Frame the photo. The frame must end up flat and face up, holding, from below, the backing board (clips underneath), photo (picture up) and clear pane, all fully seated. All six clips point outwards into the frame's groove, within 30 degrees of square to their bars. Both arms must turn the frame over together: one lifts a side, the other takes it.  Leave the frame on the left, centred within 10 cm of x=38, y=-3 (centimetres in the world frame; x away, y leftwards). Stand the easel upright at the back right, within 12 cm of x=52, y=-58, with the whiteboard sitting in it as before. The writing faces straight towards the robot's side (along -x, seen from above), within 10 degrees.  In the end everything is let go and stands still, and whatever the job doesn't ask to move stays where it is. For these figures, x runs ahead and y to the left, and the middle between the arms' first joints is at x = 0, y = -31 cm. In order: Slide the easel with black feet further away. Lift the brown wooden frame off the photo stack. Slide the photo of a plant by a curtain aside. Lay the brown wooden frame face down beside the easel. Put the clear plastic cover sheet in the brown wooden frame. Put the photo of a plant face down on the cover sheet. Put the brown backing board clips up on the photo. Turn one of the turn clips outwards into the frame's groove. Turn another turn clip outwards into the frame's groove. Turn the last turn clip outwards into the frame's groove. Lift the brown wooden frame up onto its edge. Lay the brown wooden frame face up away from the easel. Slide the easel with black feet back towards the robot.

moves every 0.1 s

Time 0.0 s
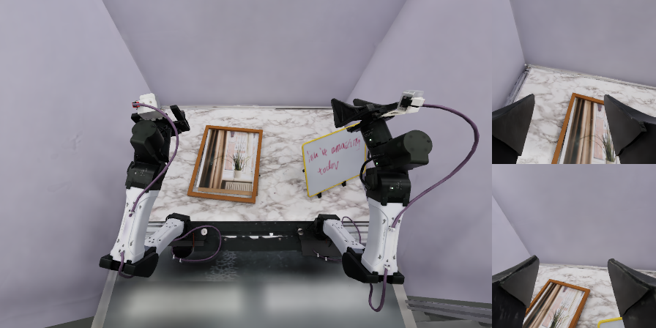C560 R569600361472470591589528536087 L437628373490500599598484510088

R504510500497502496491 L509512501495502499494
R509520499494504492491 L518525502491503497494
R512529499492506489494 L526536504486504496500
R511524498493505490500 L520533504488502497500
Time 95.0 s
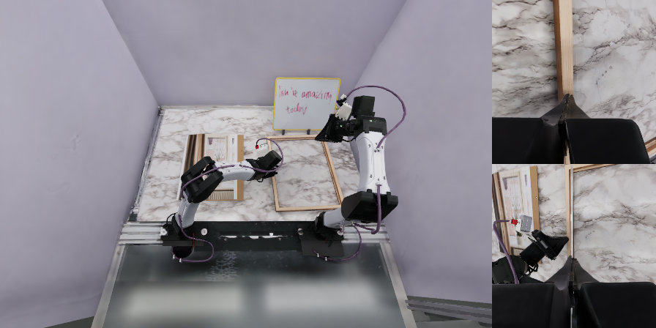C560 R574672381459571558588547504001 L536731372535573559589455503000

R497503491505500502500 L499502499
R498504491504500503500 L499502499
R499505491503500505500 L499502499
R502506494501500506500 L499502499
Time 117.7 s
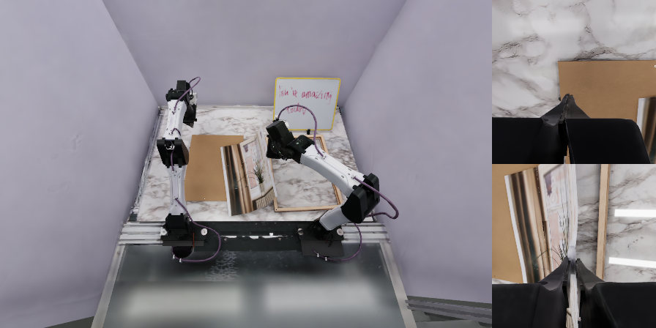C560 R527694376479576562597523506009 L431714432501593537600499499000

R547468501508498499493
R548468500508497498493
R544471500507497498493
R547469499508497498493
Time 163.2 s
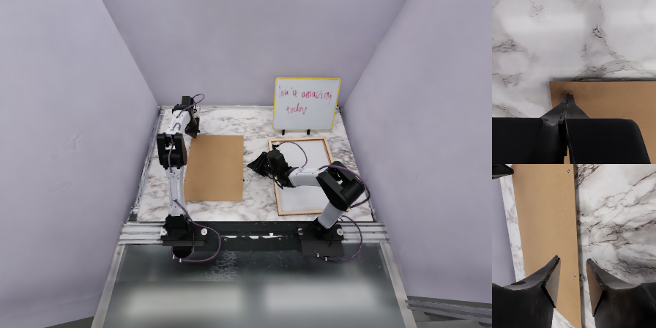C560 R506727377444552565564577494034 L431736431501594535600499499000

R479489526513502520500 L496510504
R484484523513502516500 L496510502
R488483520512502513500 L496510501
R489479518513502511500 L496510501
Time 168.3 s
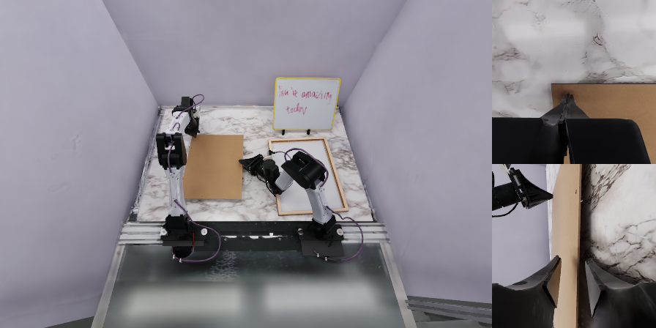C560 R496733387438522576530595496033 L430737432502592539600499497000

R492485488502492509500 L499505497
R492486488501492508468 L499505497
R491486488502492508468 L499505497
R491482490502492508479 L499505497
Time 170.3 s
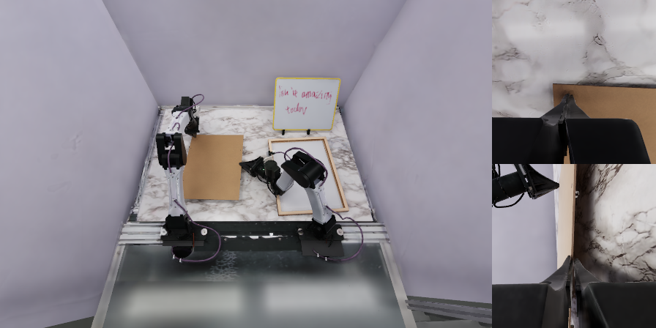C560 R495732384432519571524597497004 L430736432502592539600499497000

R498493502 L499506497
R499494502 L499506497
R499494502 L499506497
R499495502 L499506497
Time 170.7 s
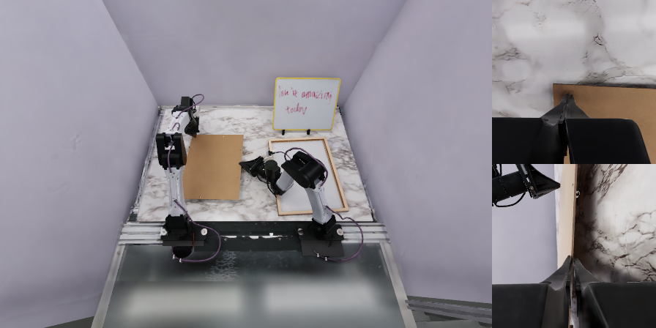C560 R495731384432518571524597498004 L430736432502592539600499497000

R499496502 L499506497
R499497502 L499506497
R499498502 L499506497
R499498502 L499506497
R499498501 L499506497
R499498502 L499506497
R499498501 L499506497
R499498501 L500506497
R499498502 L499506497
R499498501 L499506497
R499498501 L499506497
L500506497
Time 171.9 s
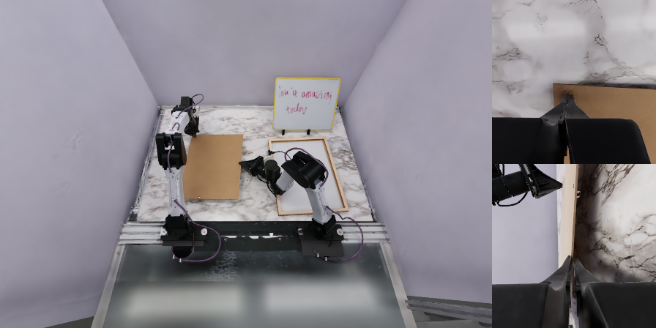C560 R494730384432517571524597499004 L430736433502592539600499497000

L500506497
L500506496
L500507496
R502506500498501498497 L500492497
R502511500496501497497 L500477497499500500500
R503513500496501496497 L500472497
R505508498495501494497 L496462488502501500500
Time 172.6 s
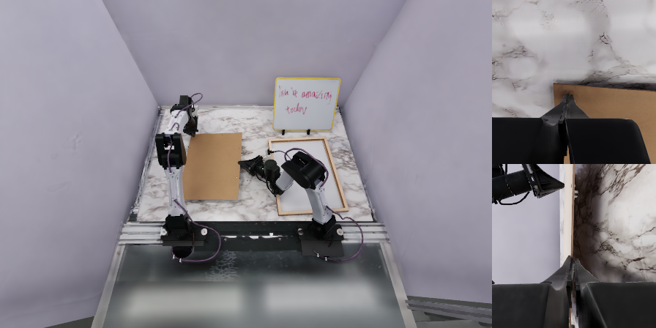C560 R493729384431516571523597500003 L428735432501593537600499498000

R507504496494501491498 L493456479504501500500
R509504495493502490498 L493452477505501500500
R510504496493502488498 L490447470506501500500
R512512497492502486499 L490442474510502500500
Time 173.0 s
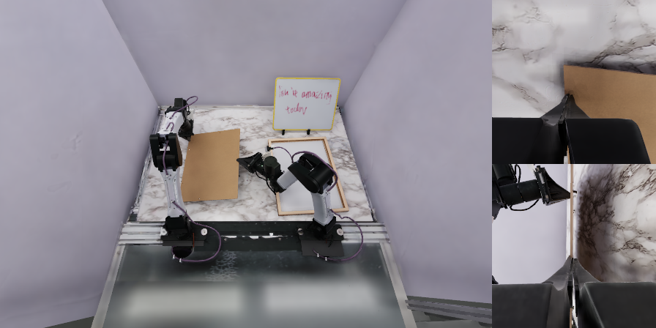C560 R492720383430515570524597503002 L423734422500595531600500499000

R513517498491503486499 L492443475512502499500
R513516499491503486499 L491439480515502499500
R512516500491504486499 L491439484517503499500
R510514500492504487499 L491441480516503499500
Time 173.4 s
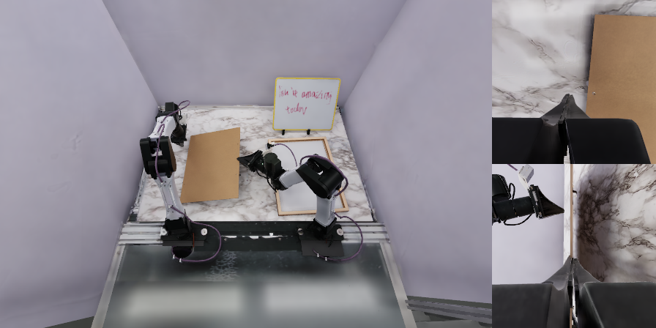C560 R492716383431520569530595502002 L416728409499595531600501501000

R510517501492504488499 L497448490515504499500
R511517501492504488499 L497449489515504498500
R512515502492503488499 L497450486515504498500
R513512502493503487499 L495451476514504498500
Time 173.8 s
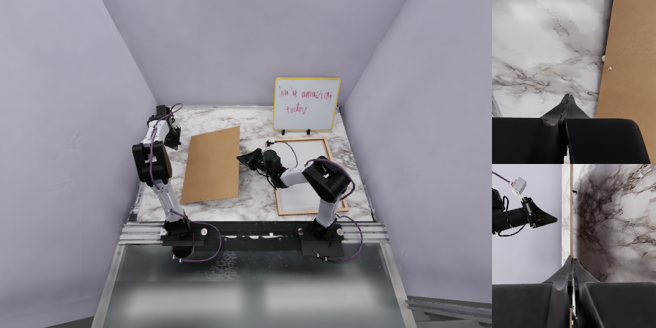C560 R492713382432524569534594502002 L411724401499595532600501501000

R513515502493503489499 L497452485515503499500
R515514502493503488499 L497450487516504499500
R518513502492504488499 L497453485515504499500
R520510503493504487499 L494454476514504498500
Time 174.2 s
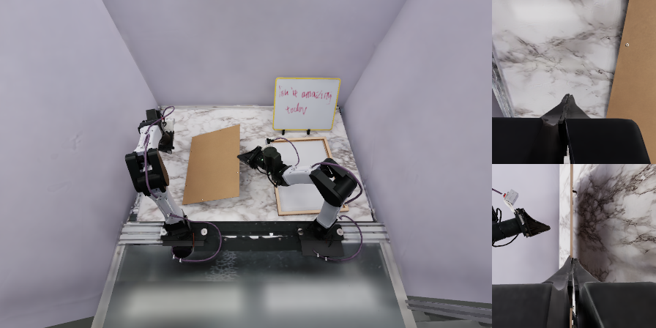C560 R493709381432527568539592502002 L406719392499593536600500502000

R523509503493504487499 L489452473514502499500
R525509505493504487499 L488450472515501500500
R526509505492504487499 L490452472514501500500
R530506506492504486499 L499460482512503499500
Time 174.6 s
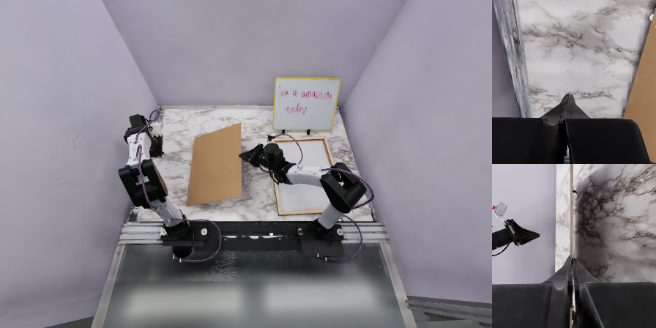C560 R495704380434532568546589503002 L398712382496591541600501506000

R535504507492504485499 L506467493510504499500
R537502506492503484499 L513474502509505499500
R538501505492503483499 L515477504508505499500
R536501503492502483499 L514477505509504499500
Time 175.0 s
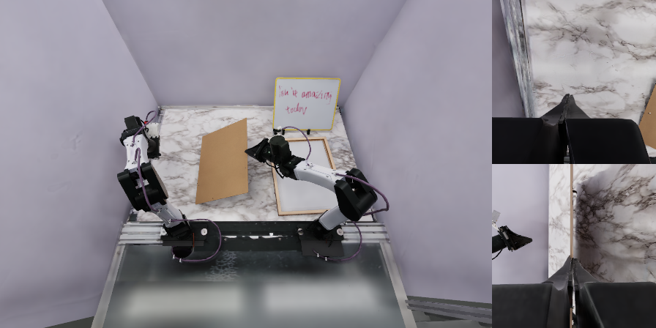C560 R503697382438538569555583504002 L397710380497591542600501506000

R536501501491502483499 L514476505509504499500
R536502500491502482499 L512477505508503499500
R537502499491502482499 L508481504507502500500
R539502498491502482499 L506488503504502500500
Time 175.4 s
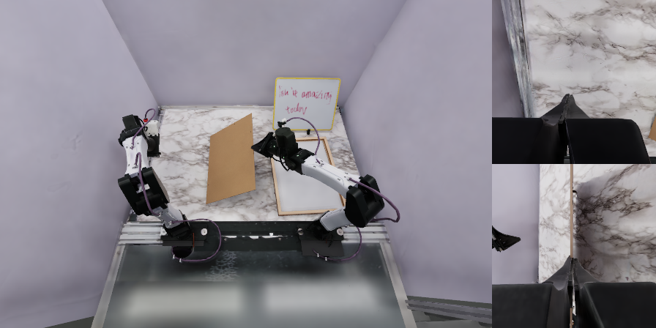C560 R509690382443545569565576505002 L399705380498588548600500504000

R541501498491501482499 L504495503
R544501498490501481499 L502499503
R546501497490501480499
R549501495490501480499 L499500502
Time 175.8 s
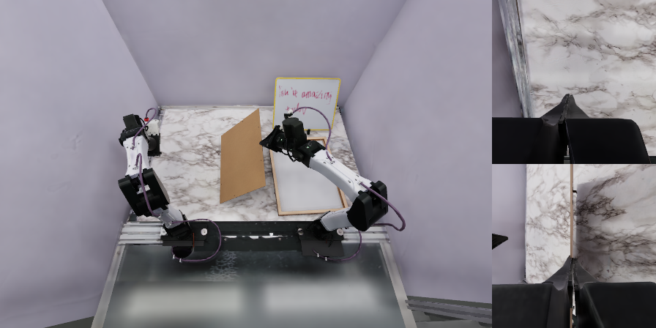C560 R519682383449552568575566506002 L400705380500587549600499502000

R550501493490501480499 L498500501
R552501491490501480499 L498500501
R552500491490501479499 L498500501
R549495490489501481499 L498500501
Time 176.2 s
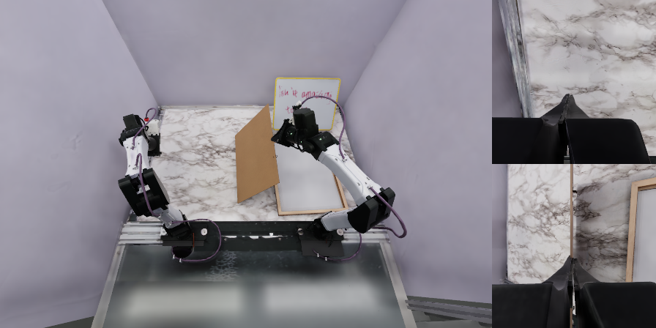C560 R530675383457559568584553508002 L400705380500587549600499502000

R546491489489501483499 L498500501
R535500490489502488499 L498500501
R531501491488502490499 L498500501
R529503490486502490499 L498500501
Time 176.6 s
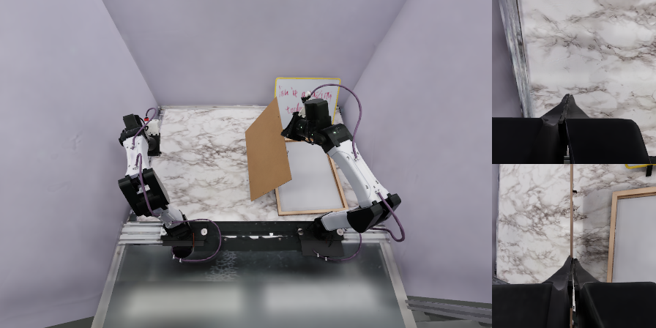C560 R539664381461561569589545510002 L400704381499587549600499502000

R532496490487502489499
R533492493488502489499
R538500492487502485499
R543508490486502481499 L499502500
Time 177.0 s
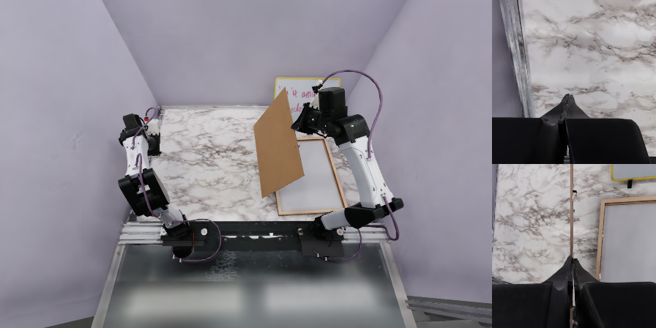C560 R546651380465560572591538512002 L400704381499587549600499502000

R536520491485503483499
R540524490485504480499
R546524490487505477499
R543523493488505479499
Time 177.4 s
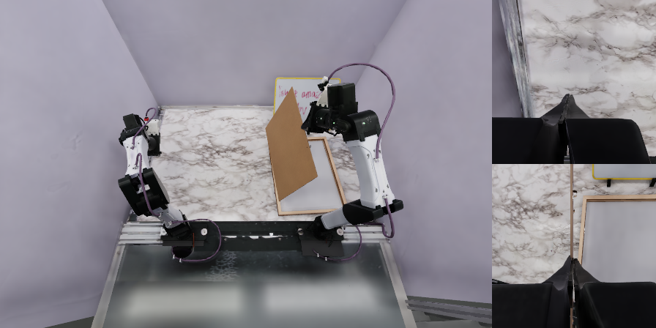C560 R555648377473565571596525514002 L400704381499587549600499502000

R550522492489507476499
R553523491489507474499
R545524492489507478499
R544524494490508476499
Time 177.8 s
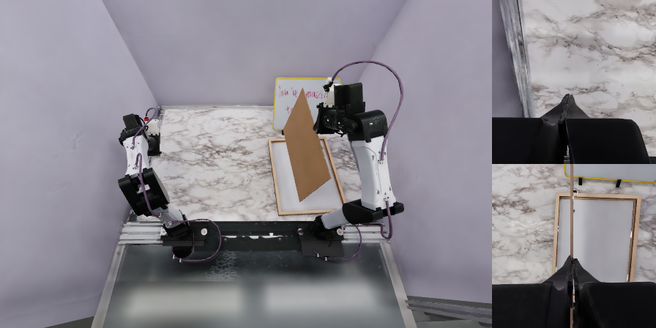C560 R565648375486568572599507512002 L400705381499587549600500502000

R541523496490508474499
R538525500491509471499
R536527504491509468499
R529533506490508469499
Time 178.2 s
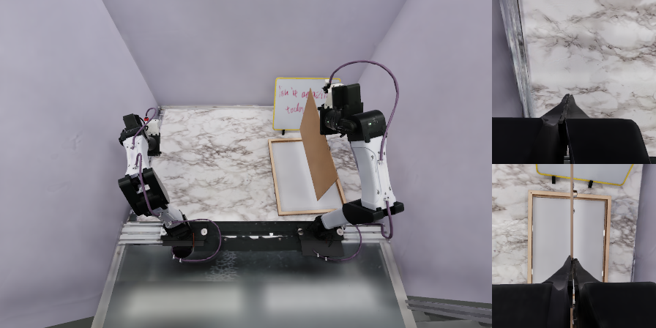C560 R571648375502568574599487509002 L400705381499587549600500502000

R525538507488508472499
R523539507488508475499
R521532506490508480499
R520529507491508483499
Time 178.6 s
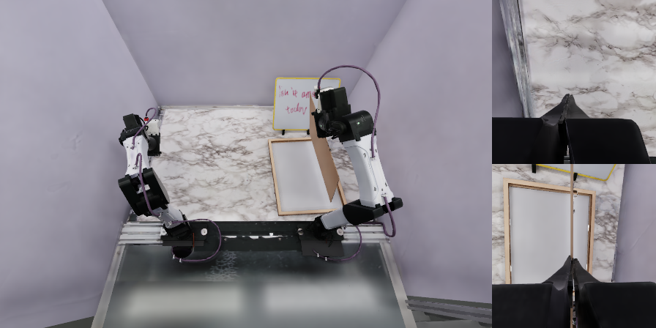C560 R573654377513569571596472509002 L400705381499587549600500502000

R519528506491507484499
R519529505491507484499
R519530503490507484499
R518530501489507485499
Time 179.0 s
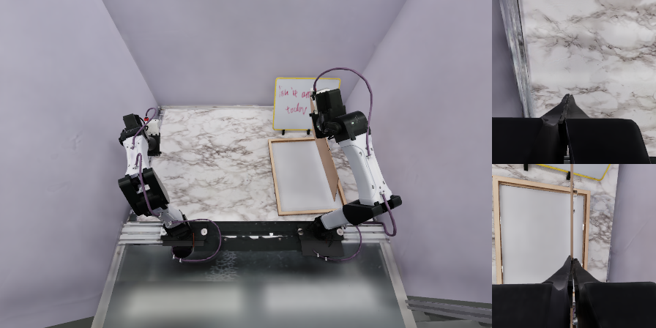C560 R574656378518568571594467509002 L400705381499587549600500502000

R518527500490507486499
R518524499491507487499
R517523499491506488499
R517521498491506489499
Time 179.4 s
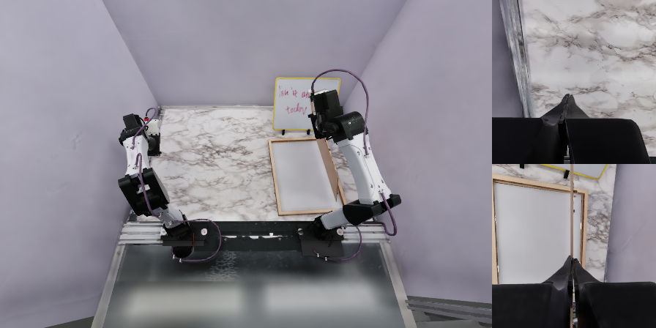C560 R574658379520568571593464509002 L400705381499587549600500502000

R517520497491507489499
R517520497491507489499
R516519497491506490499
R513517497492505492499
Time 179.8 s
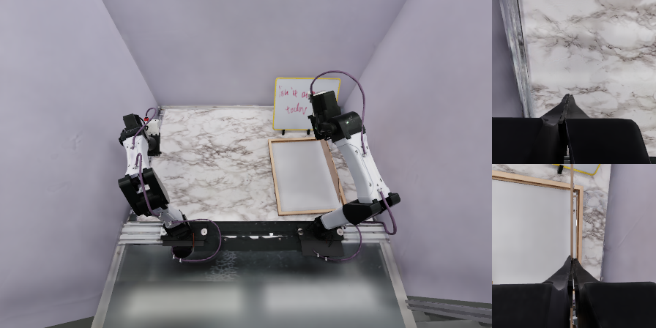C560 R576660379525569568591460507002 L400705381499587549600500502000

R510513497493504494499
R507507496495502497499
R504502497
R502499498
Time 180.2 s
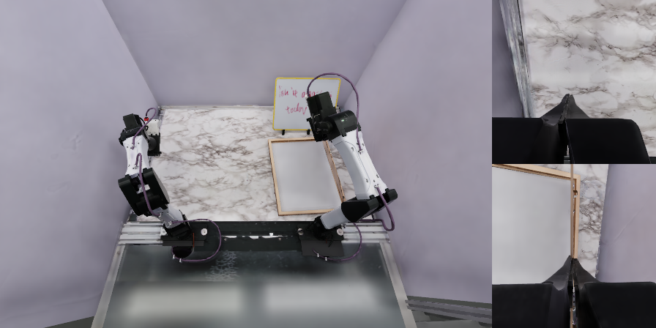C560 R578663378529572563589456509002 L400705381499587549600500502000

R502498499
R501497500
R501497500
R499497500
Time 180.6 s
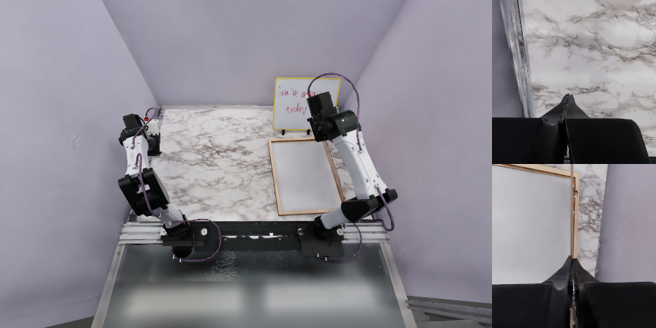C560 R579663378530572563589456508002 L400705381499587549600500502000

R499497500
R499497500
R499497500
R499497500
R499497501
R499498500
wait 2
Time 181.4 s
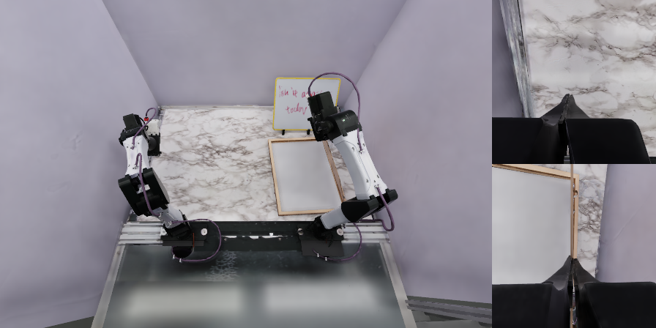C560 R579663378529571563590456508002 L400704381499587549600500502000

hold
L509493501505496494514
L519486501510493488512
L528479502514491482523
L536473500517491478512
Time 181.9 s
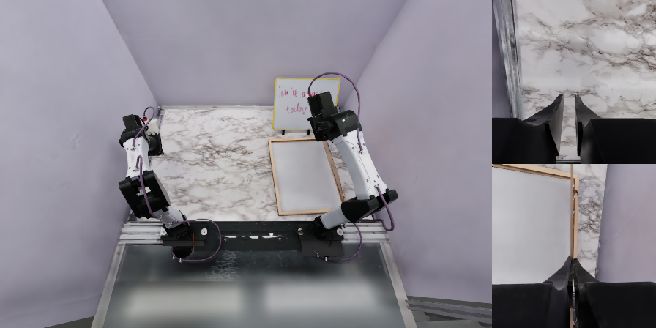C560 R579663378529571563590456508002 L404702382503584554599491508019

L539469501517492476521
L540470501517493474513
L539471501515494472521
L539472500514495471513
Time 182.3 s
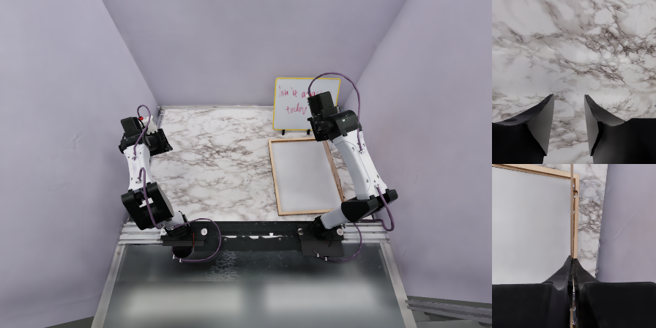C560 R578663378529572563590456508002 L413694382515573567594469512043

L539470500513496470521
L539469499513497470513
L538468499512498470509
L538468498511500470500
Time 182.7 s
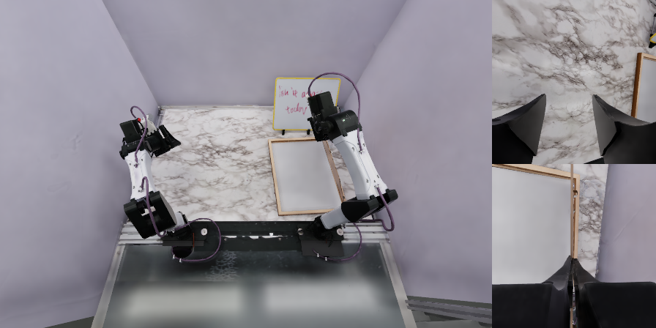C560 R578663378529572563590457508002 L423686382529559575582445512059

L538467498509502470500
L538467497508503470500
L539467496507505470500
L540467495506507471500
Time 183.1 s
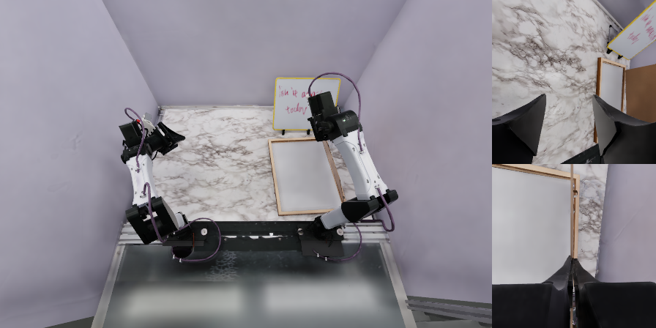C560 R578662378529572564590457508002 L431678383542545579565424508059

L542466494505509471500
L543466494504511472500
L543466493503512472500
L542465492501513473500
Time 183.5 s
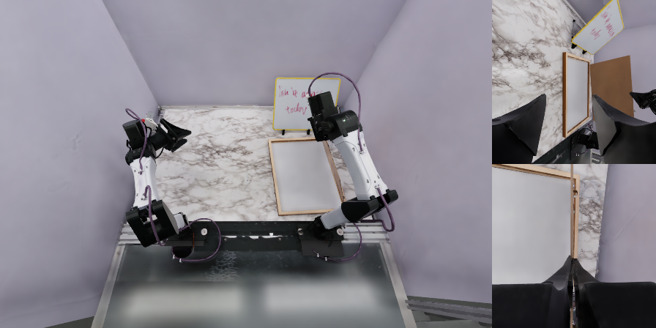C560 R578662378529572564590457508002 L441670383557530577544410503059

L542465491500515474500
L542465490499516474500
L535473490498514480500
L526482491497512485500
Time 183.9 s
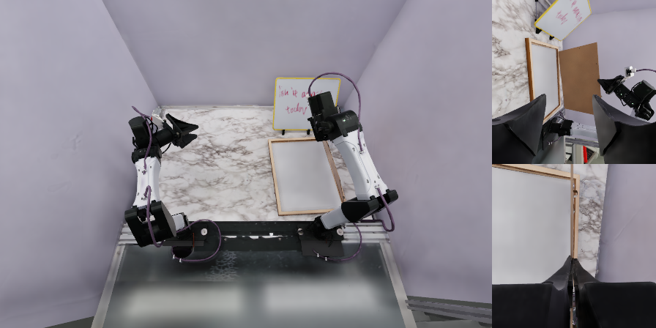C560 R578662378529572564590457508002 L451661382570517569524403499059

L518489493497509490500
L515494495497508492500
L514496496498507494500
L514497496498507494500
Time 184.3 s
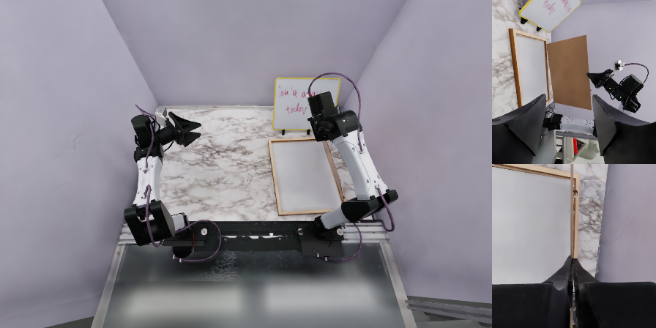C560 R578663378529572564590457508002 L455657381575513565517401500059

L512498496498506495500
L509500496498505496500
L506503496498504497500
L505504496498504498500
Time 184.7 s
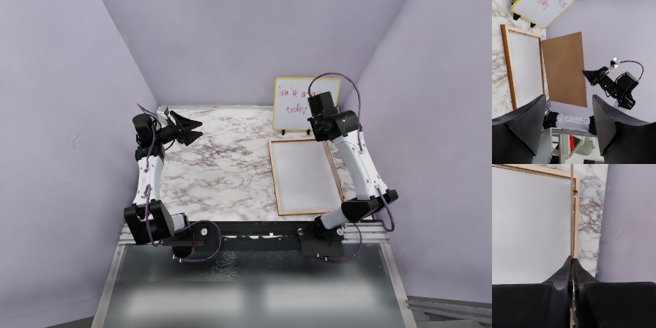C560 R578663378529572564590457508002 L456656381577511563514401500059

L504505496498503499500
L504506497498503499500
L504506497498503499500
L503505498
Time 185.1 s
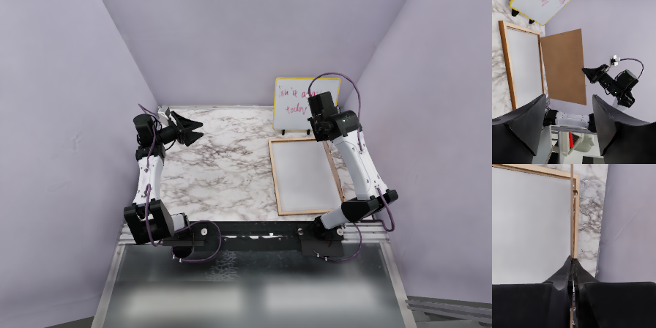C560 R578663378529572564590457508002 L457657381578511562513401500059

L501503499
hold
hold
hold
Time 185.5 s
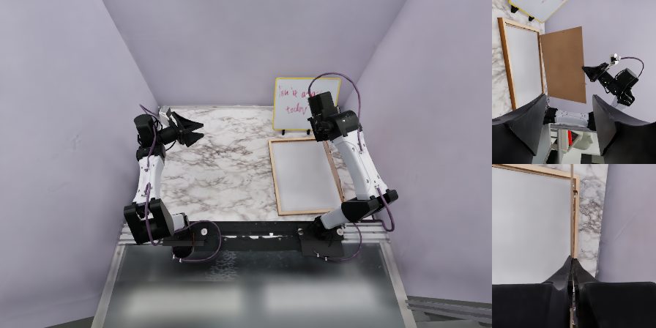C560 R578663378529572564590457508002 L457657380579511561513401501059

hold
R499503502505500499499
R498506503509499498499
R498507500509498498499
R500500500508499498499
